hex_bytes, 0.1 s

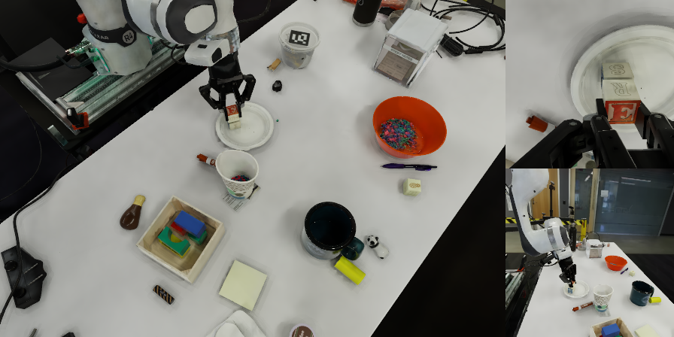R -57 704 531, 10 94 -32, 95 0 30, 30. Camera 764, -1 88 47, 100 1 0

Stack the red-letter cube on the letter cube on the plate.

7FD803801800800800FFD
